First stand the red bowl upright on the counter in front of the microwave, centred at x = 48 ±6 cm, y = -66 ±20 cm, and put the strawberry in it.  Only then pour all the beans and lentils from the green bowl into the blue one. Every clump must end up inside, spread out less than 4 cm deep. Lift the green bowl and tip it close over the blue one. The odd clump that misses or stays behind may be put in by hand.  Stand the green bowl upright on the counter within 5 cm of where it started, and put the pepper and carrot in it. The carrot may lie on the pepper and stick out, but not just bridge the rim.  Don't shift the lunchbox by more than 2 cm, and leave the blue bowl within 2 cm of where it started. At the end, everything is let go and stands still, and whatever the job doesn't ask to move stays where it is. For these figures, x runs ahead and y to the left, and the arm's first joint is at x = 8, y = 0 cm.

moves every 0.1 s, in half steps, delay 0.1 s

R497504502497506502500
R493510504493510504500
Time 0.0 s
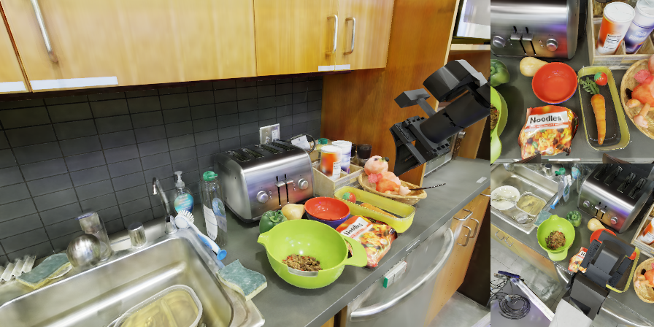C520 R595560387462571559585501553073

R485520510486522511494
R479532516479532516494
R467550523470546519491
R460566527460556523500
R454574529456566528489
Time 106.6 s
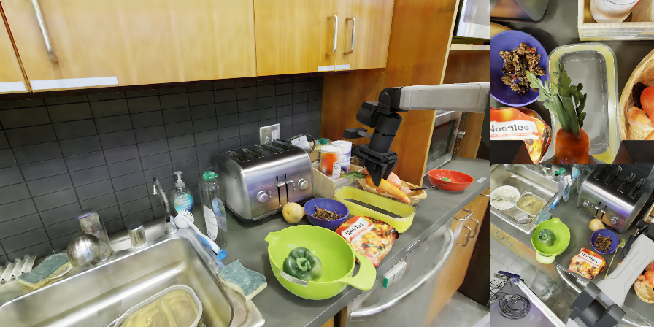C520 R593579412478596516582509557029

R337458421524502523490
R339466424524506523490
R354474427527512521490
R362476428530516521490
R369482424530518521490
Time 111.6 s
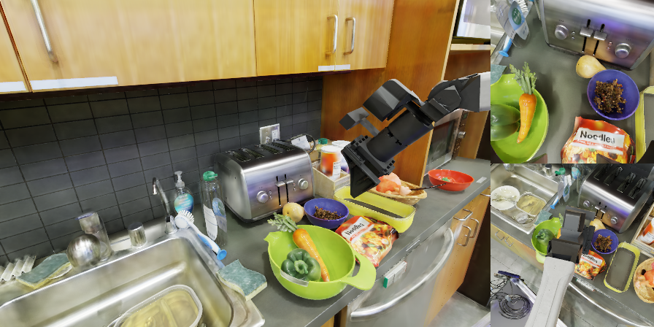C520 R562568377452576544567499575058

R517482478498490501500
R515480479498490501500
R513482483499492503500
R510490489
R504500495
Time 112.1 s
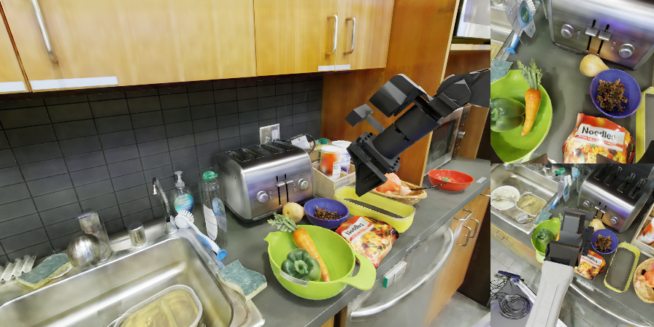C520 R564565374449575542563500577058

R503508498
R502508499
R500504500
hold
hold
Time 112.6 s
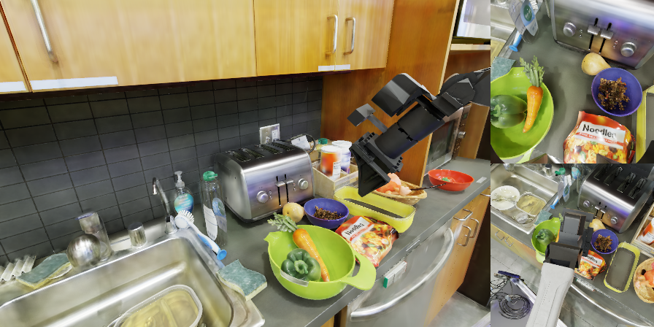C520 R565565374449576541563500578058

hold
hold
hold
hold
hold
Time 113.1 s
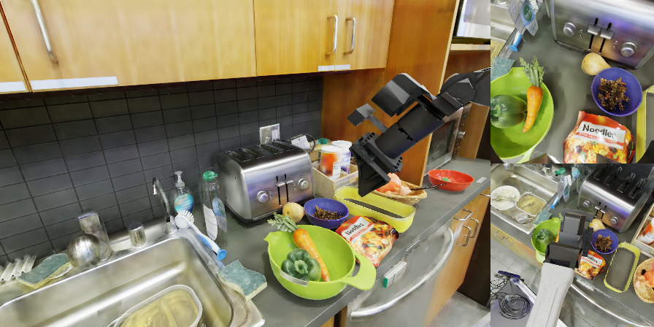C520 R565565374449576541563500578058

hold
hold
hold
hold
hold
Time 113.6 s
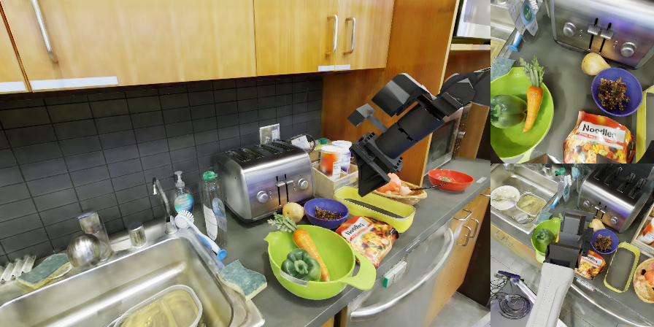C520 R565565374449576541563500578058

done
